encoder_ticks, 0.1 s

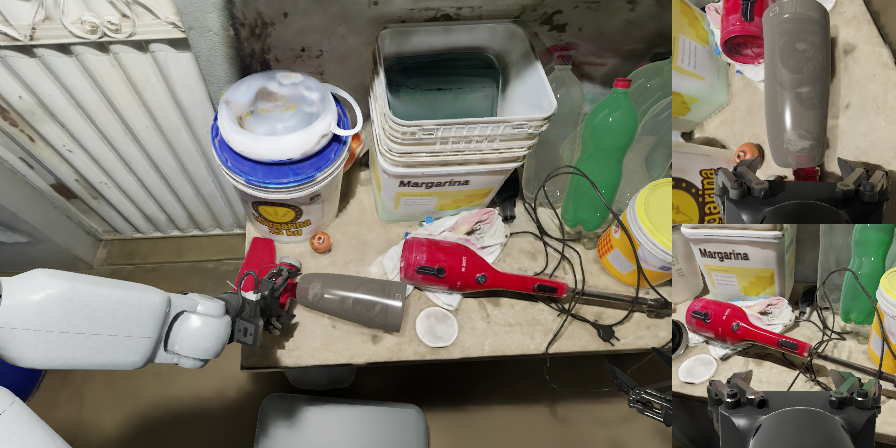R joints 42 -56 -65 123 56 -34 -51, 289 -462 205, 76 30 -58, 34 -94 -3, 89. L joints 104 53 -43 -135 -53 15 -16, 396 110 92, 49 -42 -76, -81 10 -57, 89. Camera 114 10 925, 47 3 -88, 7 -100 0
2522,1416,1305,3446,2688,1666,1465,89,3230,2651,1555,517,1448,2219,1872,89

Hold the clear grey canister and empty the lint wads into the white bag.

2522,1416,1305,3446,2688,1666,1465,89,3258,2661,1541,515,1441,2240,1837,89
